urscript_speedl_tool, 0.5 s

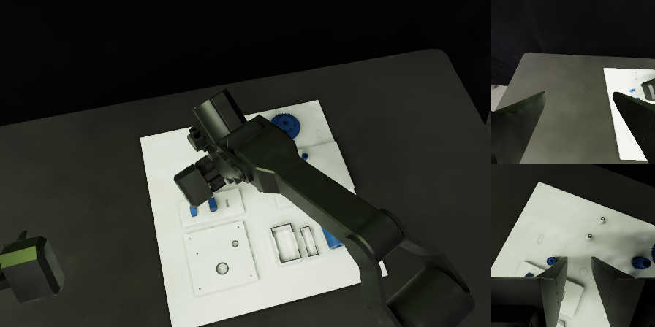R -42 693 341, -28 88 39, 80 -1 60, 29. L -294 478 124, -20 64 74, 96 -1 27, 85. Camera 760, 1 90 44, 100 -1 0

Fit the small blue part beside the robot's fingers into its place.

speedl(in_tool([-0.010, 0.192, 0.018, -0.12, 0.10, 0.20]), a=5) # right
rq_move(172) # right
speedl(in_tool([0.000, 0.000, 0.000, 0.00, 0.00, 0.00]), a=5) # left
rq_move(2) # left
